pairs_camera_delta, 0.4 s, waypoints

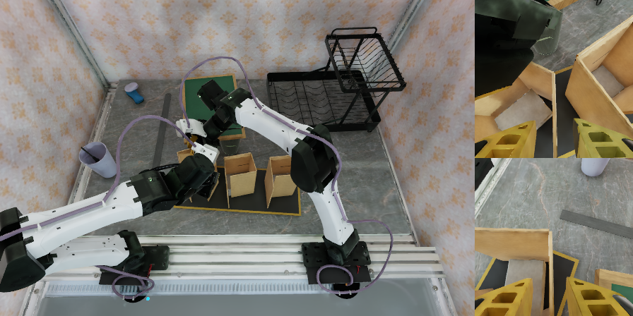R -139 -26 809, -67 56 48, -33 -81 49, 27. L -86 41 760, 29 -20 93, 90 38 -20, 30. Camera 854, 0 -49 -87

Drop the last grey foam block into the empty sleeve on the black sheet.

R: position x=+0 y=-3 z=-7 rotation rx=+0.5 ry=-0.3 rz=+0.4 grip=-1 | L: grip=+1
